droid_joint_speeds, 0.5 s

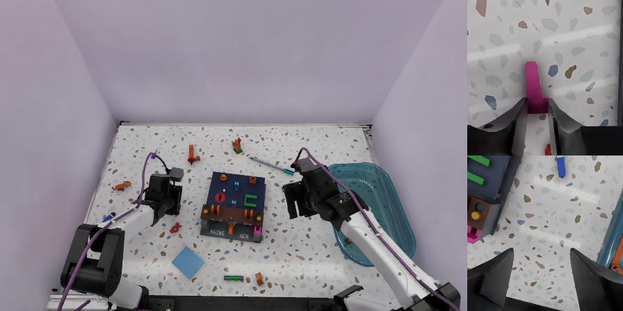R joints 25 72 64 -47 5 7, 278 -181 180, 55 17 -82, 30 -95 0, 65. L joints -10 91 42 -4 2 1, 344 240 29, 58 -14 -80, -19 -98 3, 23. Camera -94 14 996, 56 1 -83, 1 -100 -1

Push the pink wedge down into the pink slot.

[0.00, 0.00, 0.00, 0.00, 0.00, 0.00, 0.24, -0.27, -0.06, 0.48, -0.64, 0.22, 0.33, 1.00]
